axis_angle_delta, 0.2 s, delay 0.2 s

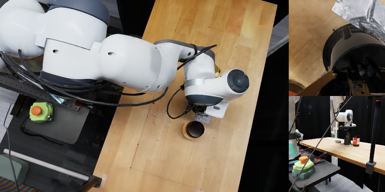R 666 109 38, -2 1 -100, 65 76 -1, 18. Camera 492 -150 949, -8 20 -98, 93 37 0

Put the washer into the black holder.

position: -0.1 0.0 0.2; rotation: -0.51 0.58 -0.64 0.1; gripper: 0.3
